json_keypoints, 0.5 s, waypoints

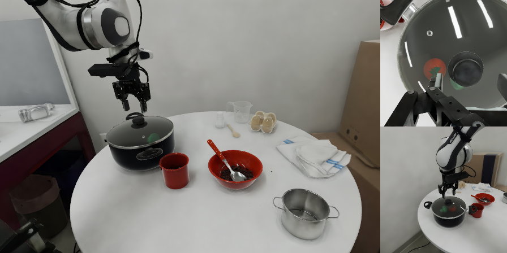R 622 178 194, -1 0 -100, -9 100 0, 72. Camera 141 -357 456, 75 49 -44, 51 -86 -8
{"arm": {"points": [623.1, 178.2, 314.4, 626.3, 132.4, 194.4, 617.8, 224.1, 194.5]}}

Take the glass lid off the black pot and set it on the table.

{"arm": {"points": [629.5, 181.9, 270.1, 632.8, 138.3, 150.3, 625.0, 224.6, 150.0]}}
